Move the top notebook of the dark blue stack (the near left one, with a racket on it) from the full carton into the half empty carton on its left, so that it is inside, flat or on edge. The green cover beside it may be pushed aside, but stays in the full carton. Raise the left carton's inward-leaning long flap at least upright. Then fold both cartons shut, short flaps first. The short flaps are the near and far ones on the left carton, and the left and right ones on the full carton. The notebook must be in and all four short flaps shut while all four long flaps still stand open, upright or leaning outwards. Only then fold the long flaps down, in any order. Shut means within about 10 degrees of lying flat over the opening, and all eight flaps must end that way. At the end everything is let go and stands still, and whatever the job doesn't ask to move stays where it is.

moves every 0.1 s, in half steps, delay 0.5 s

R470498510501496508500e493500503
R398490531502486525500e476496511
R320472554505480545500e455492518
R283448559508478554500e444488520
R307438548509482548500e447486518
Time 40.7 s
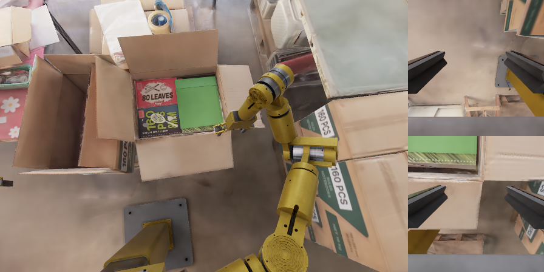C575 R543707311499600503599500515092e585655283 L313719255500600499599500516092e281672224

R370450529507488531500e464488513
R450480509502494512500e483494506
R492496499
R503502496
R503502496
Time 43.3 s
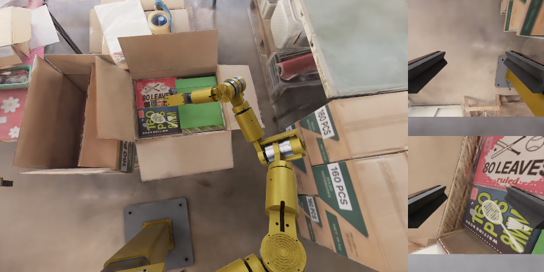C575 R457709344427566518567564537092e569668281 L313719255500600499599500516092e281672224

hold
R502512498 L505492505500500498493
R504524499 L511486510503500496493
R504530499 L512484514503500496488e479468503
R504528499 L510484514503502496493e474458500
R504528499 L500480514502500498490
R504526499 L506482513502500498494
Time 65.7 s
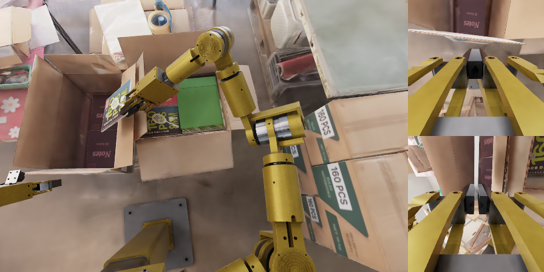C575 R437671313437576485577563492005e542633289 L394672257506598518599491512000e329605254

R457558451512494486496e439502461
R474536470507496491496e465502475
R490514486e485502490
R497502493
hold
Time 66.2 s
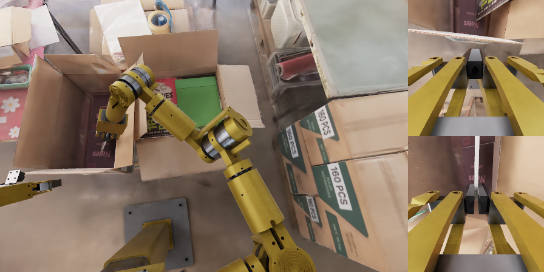C575 R413704297460591493592540500005e513635279 L394672257506598518599491512000e329605254

hold
hold
R500502500
R502506500
R502506500
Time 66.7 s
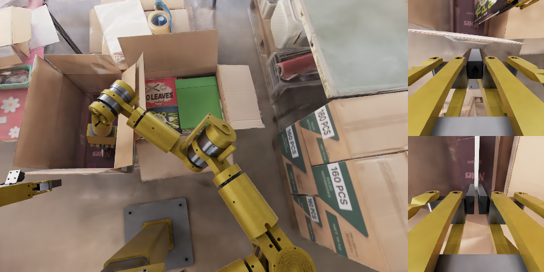C575 R410709294464593496593536502005e506635274 L394672257506598518599491512000e329605254

R502506500
R502506500
R502504500
R502504500
R502506500
R502506500
R502504502
R500504500
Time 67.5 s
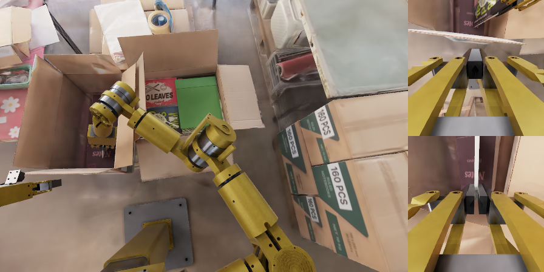C575 R410710293464593496593536503005e506636274 L394672257506598518599491512000e329605254

R502506500
R502506500
R502502500500502498516
R502498500500502498516
R502498502500500500513
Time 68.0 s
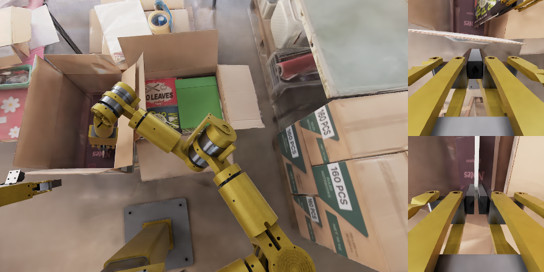C575 R410711293464593496593536503005e506637275 L394672257506598518599491512000e329605254

hold
hold
hold
R514456504e509478507
R545360509e529430522
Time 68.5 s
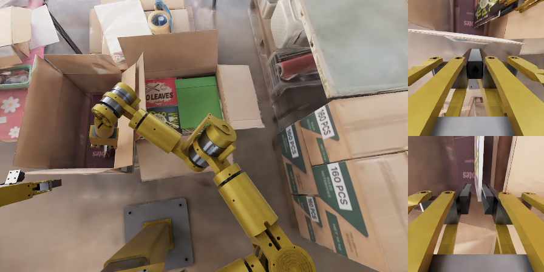C575 R411712293464593496593536502019e507637275 L394672257506598518599491512000e329605254

R575288511e547392527
R567318510e543406521
R531414511e523456507
R505480507
hold
